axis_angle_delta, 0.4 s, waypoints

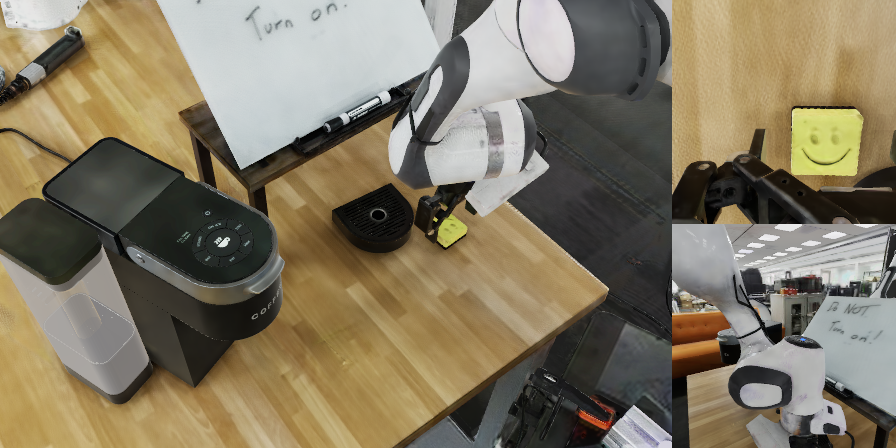R 445 -340 29, -2 -1 -100, 28 96 -1, 88. Camera 188 381 923, 36 -53 -77, -83 -56 0

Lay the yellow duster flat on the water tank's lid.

position: 0.9 -0.4 -0.5; rotation: 0.16 -0.98 -0.13 1.2
